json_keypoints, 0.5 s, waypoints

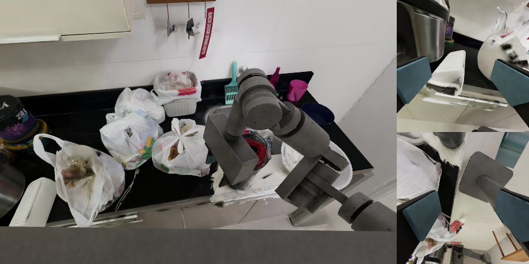R 325 -59 481, -6 12 -99, -91 -42 0, 69. L 157 550 336, 98 15 -15, 19 -95 24, 82. Base. Camera 70 -1 954, 64 -1 -77, 1 -100 1
{"right": {"points": [331.6, -74.1, 600.0, 365.3, -40.4, 481.1, 284.3, -78.4, 481.1]}, "left": {"points": [40.3, 531.7, 354.1, 167.0, 501.5, 348.0, 147.9, 598.5, 323.2]}, "base": [0.0, 0.0, 0.000]}

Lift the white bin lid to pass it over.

{"right": {"points": [331.8, -74.5, 600.5, 364.7, -41.3, 481.5, 284.6, -78.1, 481.7]}, "left": {"points": [24.0, 530.4, 327.1, 150.4, 508.0, 349.6, 134.6, 580.0, 279.2]}, "base": [0.0, 0.0, -0.001]}
